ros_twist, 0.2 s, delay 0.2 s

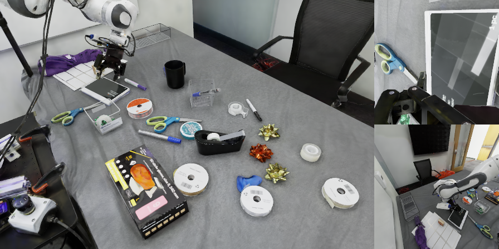R 490 268 38, -61 -19 -77, 74 21 -64, 87. Camera 265 -724 608, 40 62 -67, 81 -58 -5

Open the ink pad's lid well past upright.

twist: {linear: {x: 0.001, y: 0.000, z: 0.002}, angular: {x: 0.00, y: 0.00, z: 0.00}}
gripper: {position: 0.087}
